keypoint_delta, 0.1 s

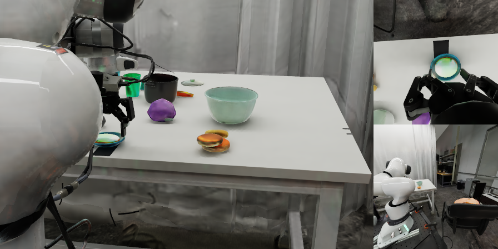R -209 422 1140, 1 100 0, -98 1 21, 88. Camera 442, 0 33 95, 100 0 0

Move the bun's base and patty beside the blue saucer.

R533459493504501493497501502
